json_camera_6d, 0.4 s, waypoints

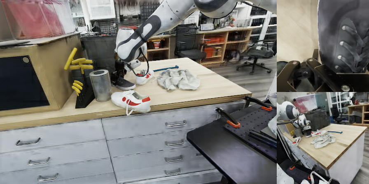R -136 -66 917, -21 77 60, -49 45 -75, 74. Camera 384, -7 -88 -47
{"arm": {"position": [-0.136, -0.066, 0.917], "rotation": [0.849, 0.446, -0.283, -0.486, 0.448, -0.751], "gripper": 0.074}}

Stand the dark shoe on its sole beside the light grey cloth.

{"arm": {"position": [-0.140, -0.067, 0.921], "rotation": [0.831, 0.473, -0.293, -0.510, 0.436, -0.742], "gripper": 0.030}}
